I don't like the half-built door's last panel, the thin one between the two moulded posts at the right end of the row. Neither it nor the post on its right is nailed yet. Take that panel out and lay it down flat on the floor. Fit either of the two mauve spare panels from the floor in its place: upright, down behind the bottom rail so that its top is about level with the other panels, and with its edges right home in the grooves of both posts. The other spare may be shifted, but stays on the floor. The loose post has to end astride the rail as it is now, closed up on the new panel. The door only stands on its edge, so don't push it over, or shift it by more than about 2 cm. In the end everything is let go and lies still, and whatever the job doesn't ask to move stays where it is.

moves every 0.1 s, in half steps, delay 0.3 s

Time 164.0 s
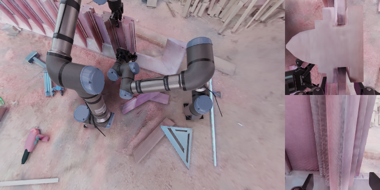C570 R476717419528542586595500469088 L461667431500600500536500593045

R515504510 L500500500500500500483
R522500499 L500500500500500500488
R531500493 L500500500500500500488
R538498490 L500500500500500500488
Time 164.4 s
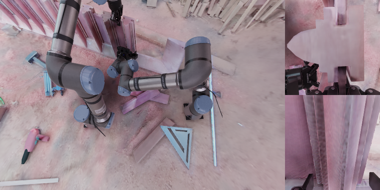C570 R477718423532542585594500465088 L461667431500600500536500593012

R541498486
R543498484
R543498484
R545498485
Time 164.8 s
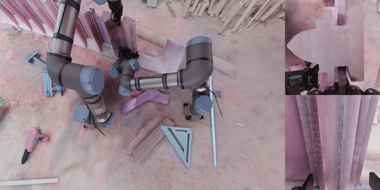C570 R480718423533542585593500464088 L461667431500600500536500593012

R545498485 L504496499
R545498485 L509492497
R545498485 L517492496
R545498485 L523494493
